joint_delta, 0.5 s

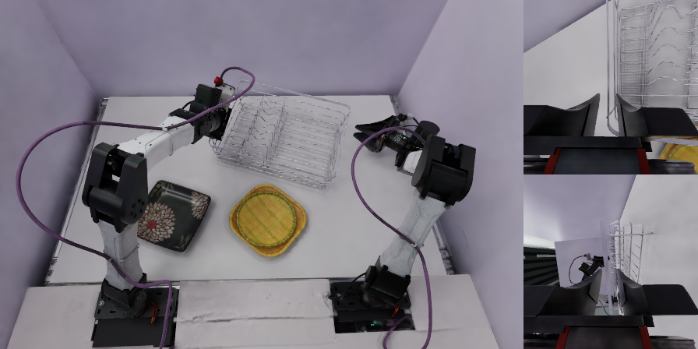R joints -26 131 69 48 -70 77, 489 -352 110, 71 70 -9, -6 -7 -100, 33. L joints -24 117 91 -19 -11 4, 500 118 115, 71 -12 -69, -33 -93 -18, 33. Camera -123 2 852, 52 -3 -85, -3 -100 2

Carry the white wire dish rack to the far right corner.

R489473477493490495499 L495474519492499499501
